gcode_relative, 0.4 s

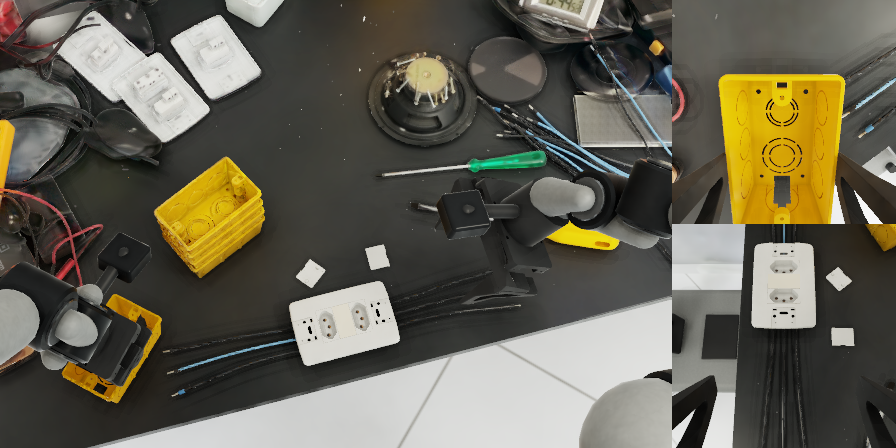R 368 -175 134, -2 64 -77, 100 1 -1, 88. L 386 221 72, 11 -13 -99, -66 -75 2, 66. Camera 9 52 1136, 40 -10 -91, -24 -97 0

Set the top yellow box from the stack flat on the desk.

T1 G91 G1 X0.0 Y0.0 Z0.0 A0.0 B0.0 C0.0 S90.0
T2 G91 G1 X0.6 Y0.0 Z-19.5 A0.0 B0.0 C0.0 S54.1
